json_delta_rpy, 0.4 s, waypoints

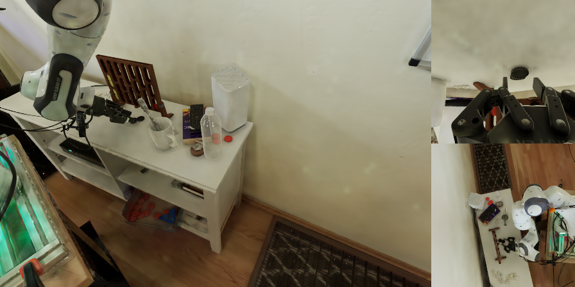R 443 198 31, 71 -19 -68, 27 96 1, 49. Camera 182 -577 570, 50 52 -70, 69 -72 -4

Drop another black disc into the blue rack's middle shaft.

{"arm": {"position": {"x": 2.9, "y": 0.0, "z": -16.0}, "rotation": {"roll": 0.0, "pitch": -0.1, "yaw": -0.1}, "grip": 0.56}}
